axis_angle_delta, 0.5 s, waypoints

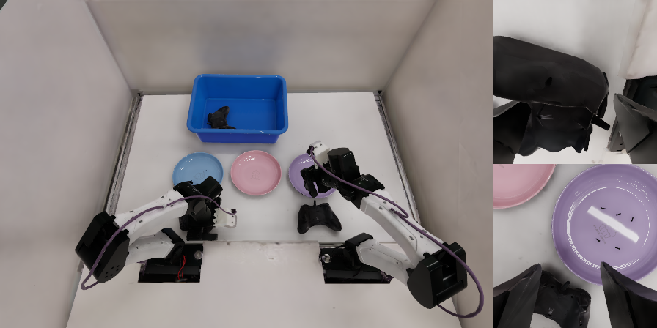R 239 -171 123, 57 40 -72, 57 -82 -1, 64. L 104 220 23, -4 -14 -99, -100 2 4, 94. Camera -175 39 967, 49 2 -87, 3 -100 -1

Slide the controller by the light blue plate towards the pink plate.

right rotation: -0.20 0.70 0.68 0.1; gripper: 6.5
left position: 0.5 -0.3 0.0; rotation: -0.49 -0.87 0.04 1.9; gripper: 3.3
